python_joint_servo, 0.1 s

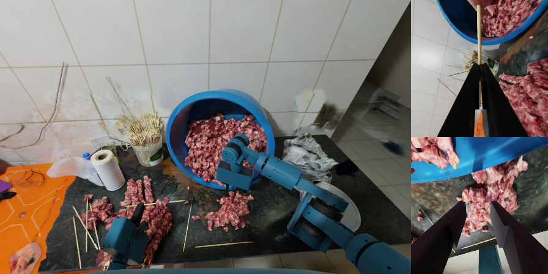R joints 152 -101 26 55 49 -96 -102, 526 -123 102, 1 1 -100, -37 -93 -1, 31. L joints -70 -71 159 -110 103 66 -24, 393 227 199, 100 -8 0, -3 -34 -94, 2. Torso joints 317. Base. Camera 60 0 798, 77 -1 -63, 0 -100 1
right.servo_j([2.654, -1.754, 0.462, 0.962, 0.858, -1.680, -1.779])
right.gripper.move(0.031)
left.servo_j([-1.229, -1.245, 2.780, -1.921, 1.806, 1.157, -0.421])
left.gripper.move(0.002)
torso.move(0.317)
base.move(0.000, 0.000, 0.000)

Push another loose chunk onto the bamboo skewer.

right.servo_j([2.636, -1.763, 0.444, 0.920, 0.848, -1.641, -1.794])
right.gripper.move(0.032)
left.gripper.move(0.000)
base.move(0.000, 0.000, 0.001)
